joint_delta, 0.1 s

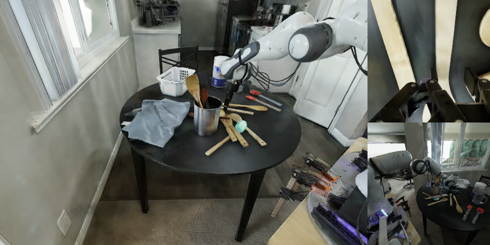R joints -13 76 -5 -58 18 137 -57, 741 -203 24, 10 9 -99, -52 85 2, 40. Camera 74 645 616, 65 -51 -56, -61 -79 1

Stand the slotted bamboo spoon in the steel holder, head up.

R500529499541499505508499
